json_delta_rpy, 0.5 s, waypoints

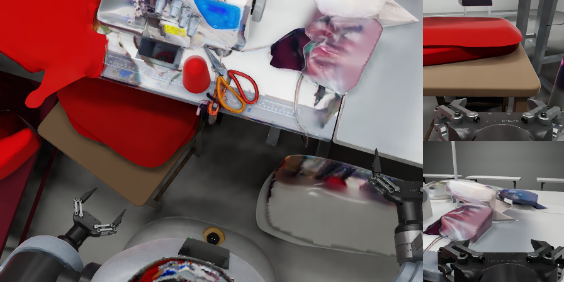R 428 -342 117, 93 24 -26, 26 -97 1, 103. L 156 300 -242, 83 -29 -47, -33 -94 0, 103. Camera 129 -4 1173, 18 5 -98, 28 -96 0

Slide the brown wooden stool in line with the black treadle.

{"right": {"position": {"x": -36.7, "y": 42.3, "z": -28.6}, "rotation": {"roll": -2.2, "pitch": 4.1, "yaw": 11.9}, "grip": 0.63}, "left": {"position": {"x": 19.6, "y": -7.5, "z": -1.1}, "grip": 1.00}}
